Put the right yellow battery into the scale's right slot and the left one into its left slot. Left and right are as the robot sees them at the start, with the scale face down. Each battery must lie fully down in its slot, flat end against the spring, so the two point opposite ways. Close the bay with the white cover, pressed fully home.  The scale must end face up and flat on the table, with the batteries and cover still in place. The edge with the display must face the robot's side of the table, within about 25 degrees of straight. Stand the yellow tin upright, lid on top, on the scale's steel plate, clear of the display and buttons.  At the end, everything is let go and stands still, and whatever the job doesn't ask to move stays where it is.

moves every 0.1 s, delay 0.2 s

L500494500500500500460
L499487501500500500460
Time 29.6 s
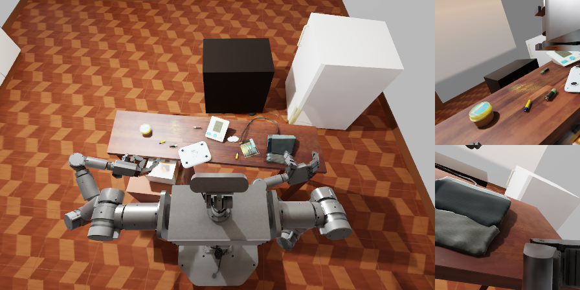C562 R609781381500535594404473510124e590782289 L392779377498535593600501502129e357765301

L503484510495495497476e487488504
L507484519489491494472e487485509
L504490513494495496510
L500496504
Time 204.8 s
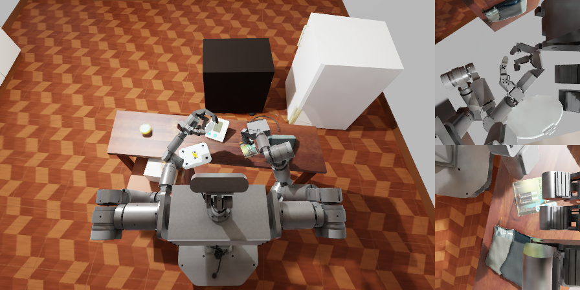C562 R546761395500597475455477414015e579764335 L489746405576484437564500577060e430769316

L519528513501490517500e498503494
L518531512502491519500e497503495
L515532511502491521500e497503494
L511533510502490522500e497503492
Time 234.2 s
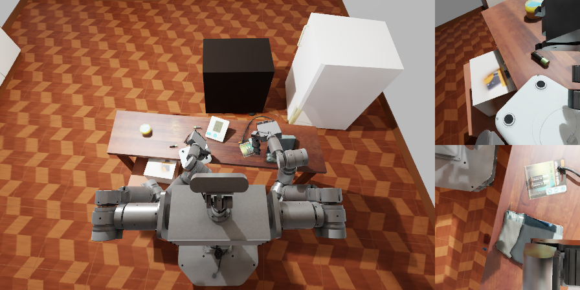C562 R558756388500597475455478414122e578764335 L461786389448576462475529592091e432766315

hold
L500494500500500500479
L500488500500500500479
L504474496508500498508
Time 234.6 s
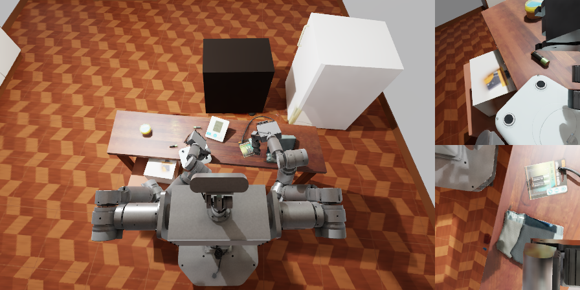C562 R557756388501597475455478413122e578764335 L461786389448576462475529592078e432766315

L508463491516500496500
L509460489518501496500
Re500500500 L505478494510500498500e496502500
Re500500500 L501495499e495499509
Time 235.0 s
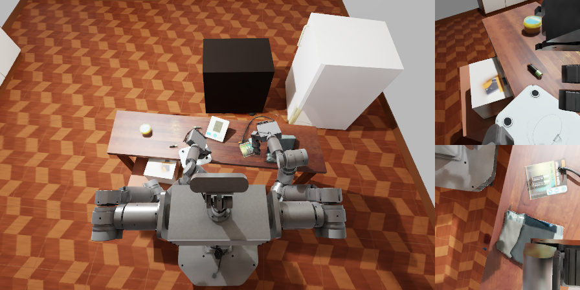C562 R557756388501597475455478414122e578764335 L463771386451584477476512596069e432766314

L503482495507500499500
Re500500500 L503482495507501498500e495499505
Re500500500 L501495499e493498510
Re500500500 Le493497512
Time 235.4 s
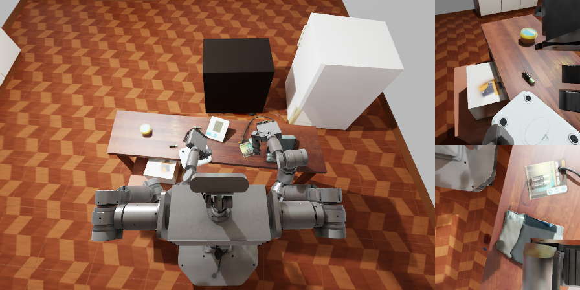C562 R557756388501597475455478414122e578764335 L465765384453587485477504597069e430766316

Re500500500 Le493496512
Re500500500 Le493496513
Re500500500 Le493495512
L503482495508500499500
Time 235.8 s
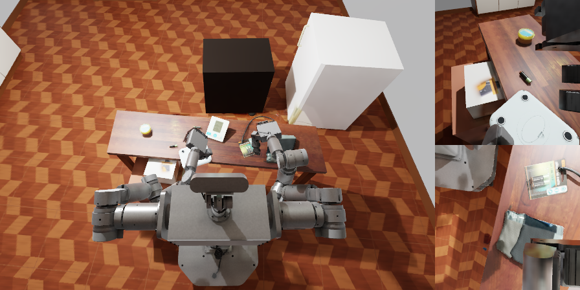C562 R557756388501597475455478414122e578764335 L465765384453587485477504597069e427765319

L503482495508500499500
L501495499
hold
hold
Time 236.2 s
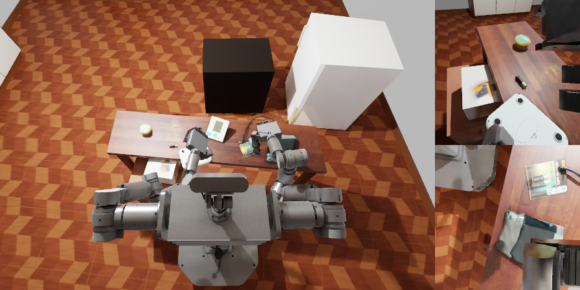C562 R557756388501597475455478414122e578764335 L466760383454588491477498597069e427765321

hold
hold
hold
hold
hold
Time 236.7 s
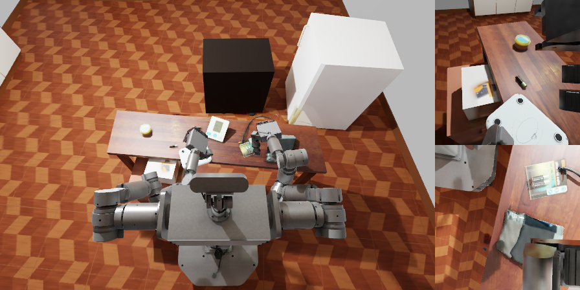C562 R557756388501597475455478414122e578764335 L466760383454588491477498597069e426764322

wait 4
L499501500501499500500e499501499
L496503502501496498500e499502497
L492505504502493497500e498504495
L488507506504490497500e497505493
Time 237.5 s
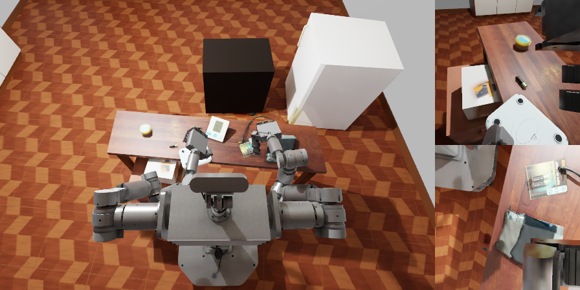C562 R557756388501597475455478414122e578764335 L465761384455589490474498597069e426765321

L486508507505488496500e497507491
L483510508506487496500e496508489
L481510508508486496500e495509487
L480510507510486497500e495509485
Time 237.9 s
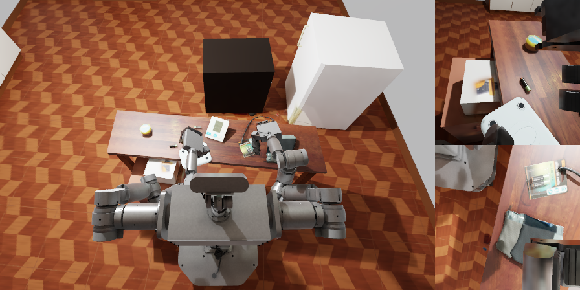C562 R557756388501597475455478414122e578764335 L459765387463592490457493590069e425767318

L481510507512487498500e495509483
L483510506513488499500e494509481
L485509504514491501500e494509481
L489508502515494503500e493509479
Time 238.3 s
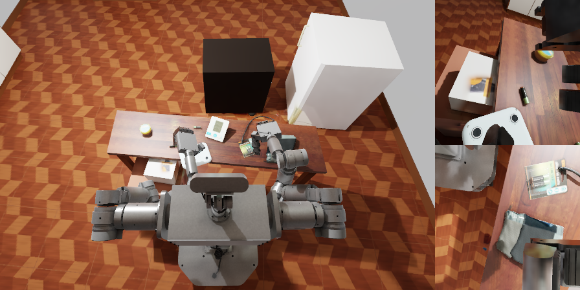C562 R557756388501597475455478414122e578764335 L452768389469595498441483579069e422771312

L495508501515498504500e493508479
L501510499514501504500e493508479
L507512496513504505500e493507479
L513515494511507506500e493506479
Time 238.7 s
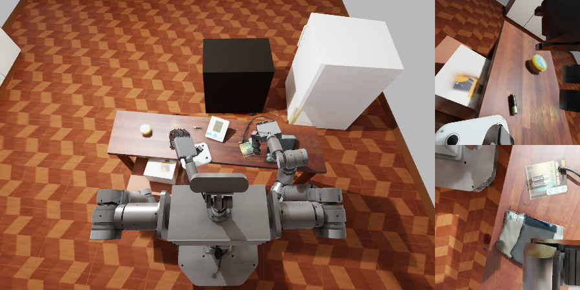C562 R557756388501597475455478414122e578764335 L449773391465592519437462568070e420775302

L518518492509510506500e493505479
L522521489507512506500e493504479
L524523486505513506500e494503481
L524525484503513506500e494502483
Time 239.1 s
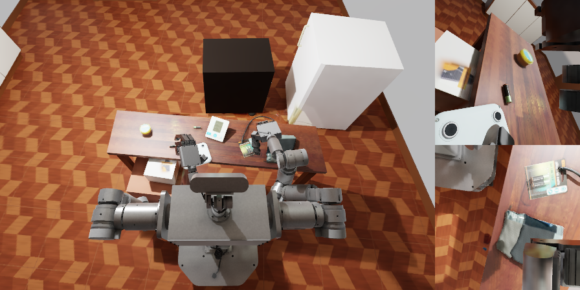C562 R557756388501597475455478414122e578764335 L455779388463586536448449568070e417777294

L523525484502512505500e496502485
L521523484501511504500e497501487
L517520485500509503500e497501490
L513516489499507503500e497500493
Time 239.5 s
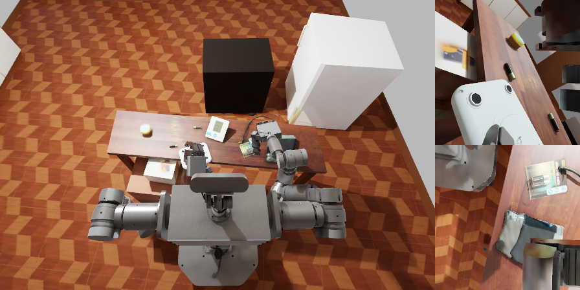C562 R557756388501597475455478414122e578764335 L465789382464581546465442574070e415778287

L508510493499504502500e498500495
L503503497e499500498
hold
hold
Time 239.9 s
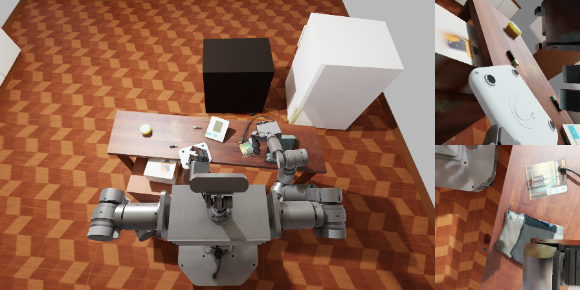C562 R557756388501597475455478414122e578764335 L470795379465581548473442577070e415778285

L501501499
L501501499
hold
L501506500
L501512500
L500513501
L500509501
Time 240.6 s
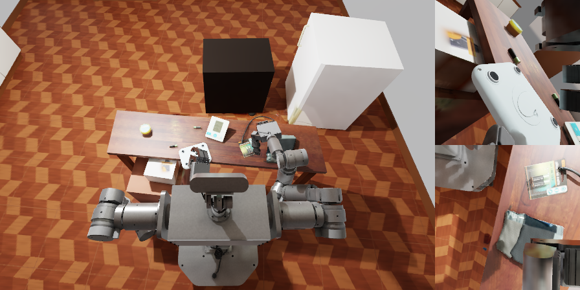C562 R557756388501597475455478414122e578764335 L470797378466581548473443577070e415778285

L499510501
L500512502
L500513502
L500509501
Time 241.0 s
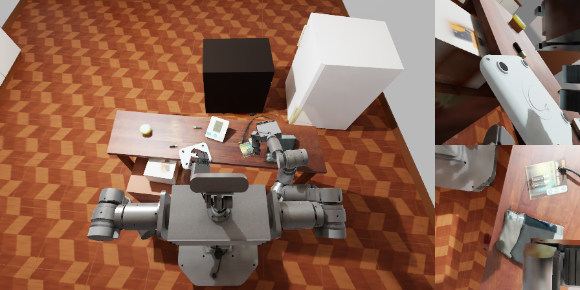C562 R557756388501597475455478414122e578764335 L470803379466581548474443578070e417777287

L498507505
L497507509
L497505511
L496503512
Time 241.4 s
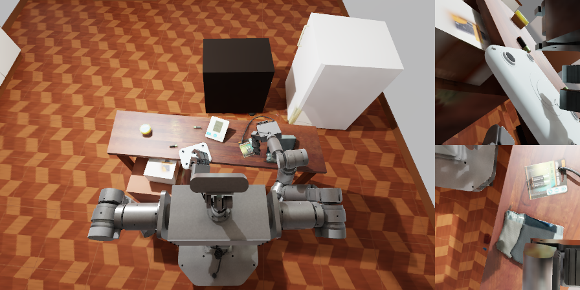C562 R557756388501597475455478414122e578764335 L469807381466581548474443578070e419777290

L496501512
L496499513
L498500508
L499496504500499500500
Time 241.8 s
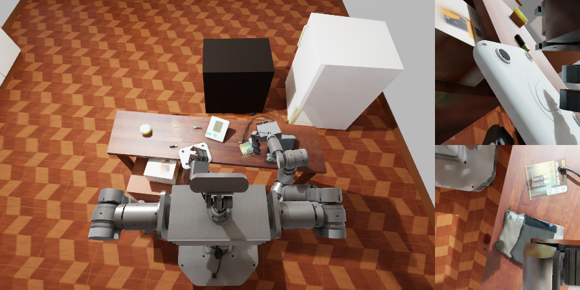C562 R557756388501597475455478414122e578764335 L468807386466581548473442577070e419777293

L498491504501498500500
L498488502501497500500
L499486500500496500500
L499483501501494501500
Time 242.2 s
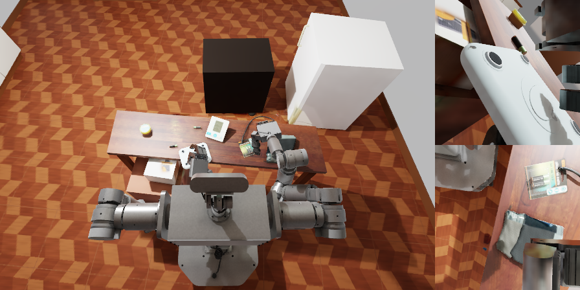C562 R557756388501597475455478414122e578764335 L467804388464580548472442576072e419777293

L499479502501492502500
L498477504500491503495
L498477506500490503500
L497478510500489503495
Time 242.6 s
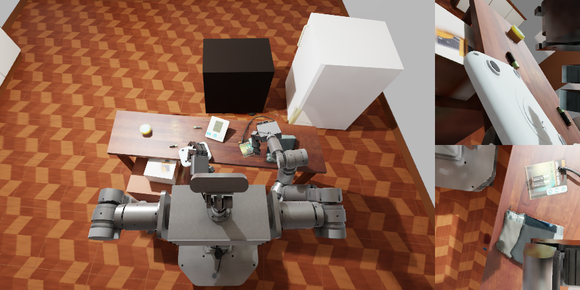C562 R557756388501597475455478414122e578764335 L466797389457578545466440572068e423776293

L496478512499489503492
L495480515497490503493
L494483518495491503490
L495490514496494502491
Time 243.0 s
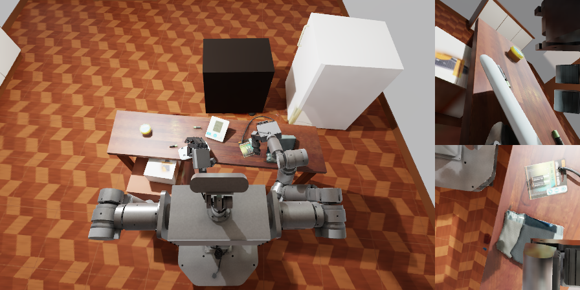C562 R557756388501597475455478414122e578764335 L464787393446576535458439567051e432772295

L497495510497496501488
L498497507498497501506
L499497506498498501500
L499497506498498501500
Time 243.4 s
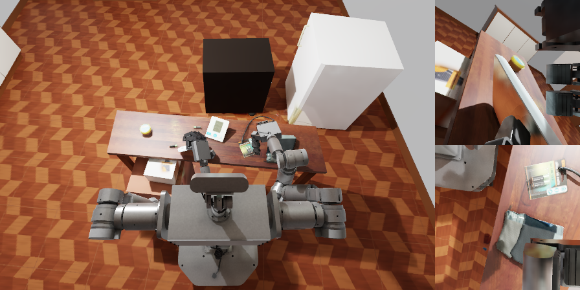C562 R557756388501597475455478414122e578764335 L462783399441576526453441566032e437769298

L498498505498498501500
L498498505498498501500
L499498503
L499500503
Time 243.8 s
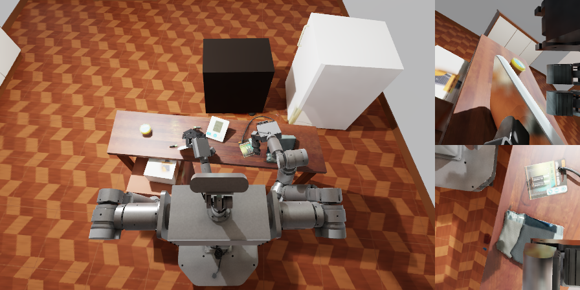C562 R557756388501597475455478414122e578764335 L460782401438576521452443566033e439768300

L500503503
L499502503
L499502502
L500502501
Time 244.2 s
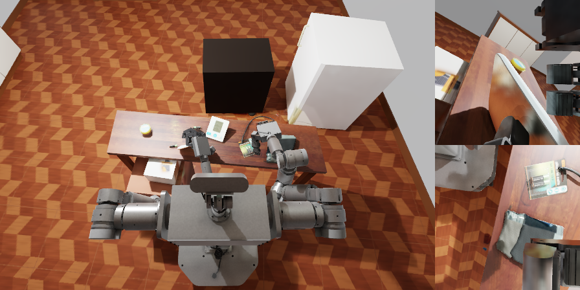C562 R557756388501597475455478414122e578764335 L460782403438576520452443567033e440767301

L500502500500500500490
L500502500500500500490
L500502500
L500501499
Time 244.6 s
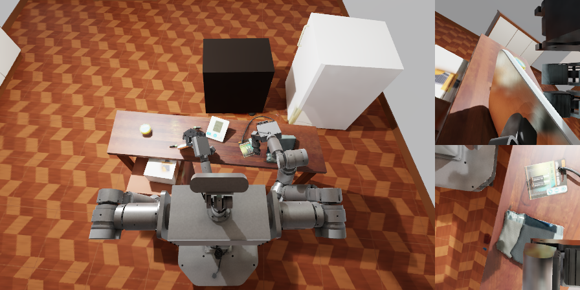C562 R557756388501597475455478414122e578764335 L460783403438576520452443567021e440767301

L500501499500500500494
L500503500500500500494
L499503500
L499502499
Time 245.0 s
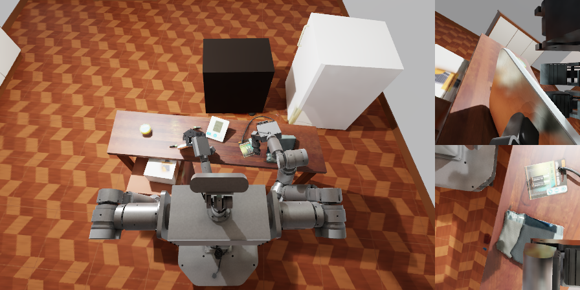C562 R557756388501597475455478414122e578764335 L460784403438576520452443567017e440767302

hold
L500501500500500500494
L500502500500500500494
L500503500
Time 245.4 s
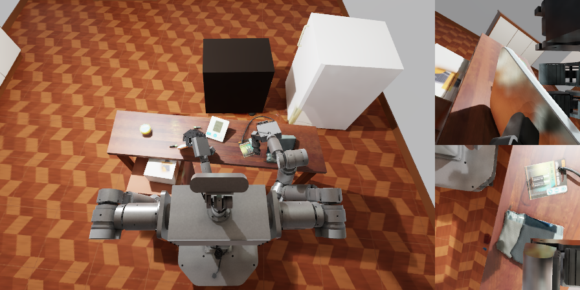C562 R557756388501597475455478414122e578764335 L460784403438576520452443567015e440767302

L500503500
hold
L500501499500500500505
L500501499500500500505
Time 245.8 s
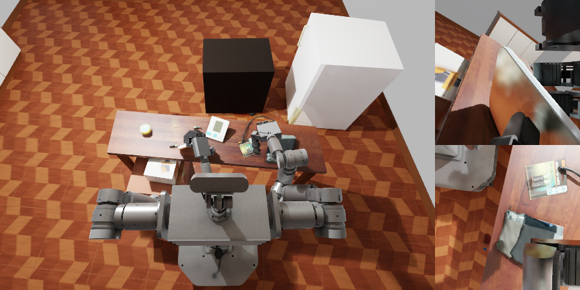C562 R557756388501597475455478414122e578764335 L460784403438576521452442566012e440767302

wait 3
L499494501499501500500
L498488501
L493487503494507499500
L490485505489513499500
L488490504489515498500
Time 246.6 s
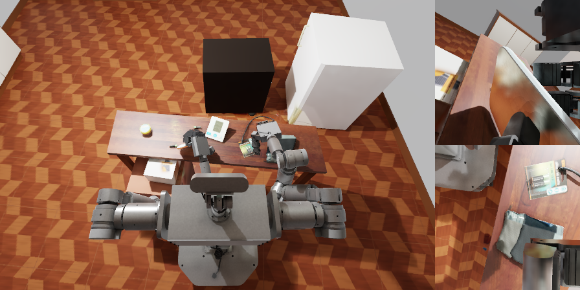C562 R557756388501597475455478414122e578764335 L459782403439576520454445569012e438769299

L487493504490515498500
L487495504494516499500
L489498503497518499500
L493500502498511500500
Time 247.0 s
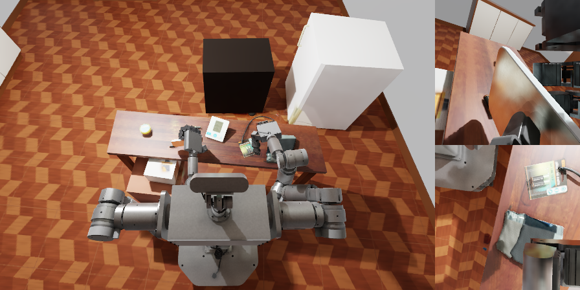C562 R557756388501597475455478414122e578764335 L453776405446581523473457586012e427775287

L493500502499510500500
L490498503499515500500
L491500502499511500500
L494501502498512499500e542486483
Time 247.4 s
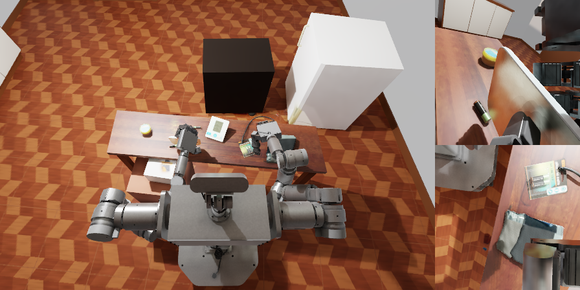C562 R557756388501597475455478414122e578764335 L449776407449581530489459590012e422777282

L490500505497517500500e535491496
L490501504495518503500e507502516
L493500505495517506500
L494499507494517506500
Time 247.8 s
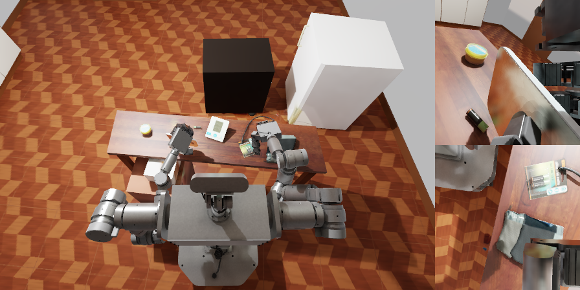C562 R557756388501597475455478414122e578764335 L445776408457582537509463592012e430775280

L495499508494517506500
L497499508495516506500
L498498508495516506500
L500499507494517506500
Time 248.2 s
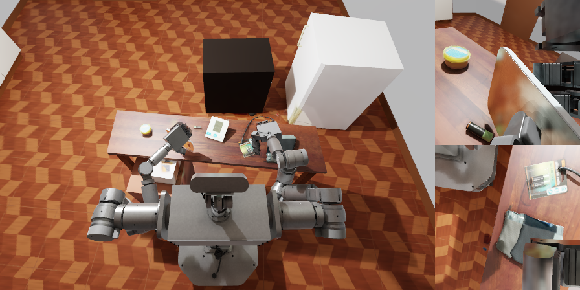C562 R557756388501597475455478414122e578764335 L443776411462583540538475589012e418778297

L501500506494517506500
L503501505495516506500
L504501504495516506500
L506502503496516508500e477484533
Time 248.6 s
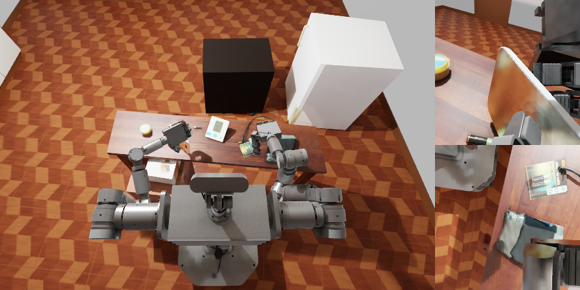C562 R557756388501597475455478414122e578764335 L444777413464584541561487578012e406776314

L507502502498516509500e480483530
L507503501498515508500
L507504500497514508500
L505502500498510506500
